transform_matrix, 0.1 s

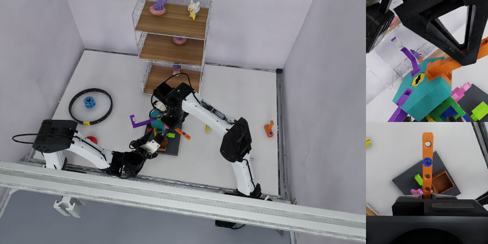R 225 -53 190, 10 13 -99, -85 53 -1, 12. L 182 18 180, 96 -28 -6, -26 -76 -59, 29. Camera -390 -180 1202, 53 7 -84, 15 -99 1
right matrix: -0.519 -0.849 0.097 0.225 -0.839 0.528 0.133 -0.053 -0.165 -0.012 -0.986 0.190; gripper: 0.012
left matrix: -0.120 -0.259 0.958 0.182 -0.581 -0.764 -0.279 0.018 0.805 -0.591 -0.059 0.180; gripper: 0.029

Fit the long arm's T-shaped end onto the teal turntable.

right matrix: -0.520 -0.849 0.095 0.224 -0.837 0.529 0.141 -0.053 -0.170 -0.006 -0.985 0.186; gripper: 0.000
left matrix: -0.121 -0.259 0.958 0.182 -0.580 -0.765 -0.280 0.018 0.805 -0.590 -0.058 0.180; gripper: 0.030
